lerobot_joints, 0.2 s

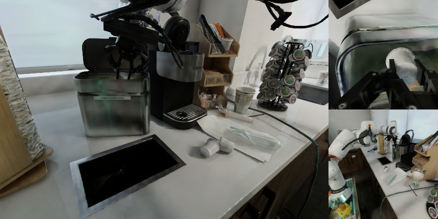R joints 14 47 9 -53 -5 114 50, 782 286 212, 22 14 -97, 47 85 23, 33. Camera 267 487 351, 73 -54 -43, -58 -81 4
{"j1.pos": 14.2, "j2.pos": 46.6, "j3.pos": 9.5, "j4.pos": -52.5, "j5.pos": -4.7, "j6.pos": 114.0, "j7.pos": 50.0, "grip.pos": 37}

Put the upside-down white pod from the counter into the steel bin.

{"j1.pos": 15.6, "j2.pos": 50.4, "j3.pos": 8.0, "j4.pos": -51.5, "j5.pos": -6.1, "j6.pos": 119.2, "j7.pos": 52.2, "grip.pos": 0}
